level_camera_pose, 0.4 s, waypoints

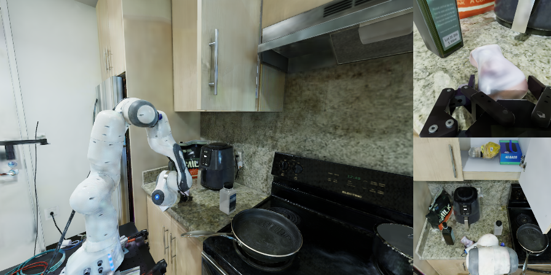R -145 554 1016, 24 45 86, 96 0 -27, 88. Camera 576, 0 15 99, 100 -1 0
R464639504524545586596500473088

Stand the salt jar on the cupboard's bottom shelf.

R465626500525545585596500472088
